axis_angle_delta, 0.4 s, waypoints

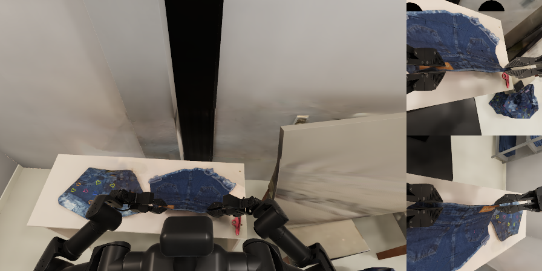R 271 -95 141, 8 71 -70, 100 -8 4, 10. L 291 130 143, 12 -59 -80, -97 9 -21, 10. Camera -81 -46 1304, 56 -1 -83, -1 -100 1

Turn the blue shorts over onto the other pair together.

right position: -1.2 5.1 15.1; rotation: 0.98 0.21 0.01 9.7; gripper: 0.0
left position: -1.2 5.1 15.0; rotation: -0.93 -0.30 -0.19 9.5; gripper: 0.0
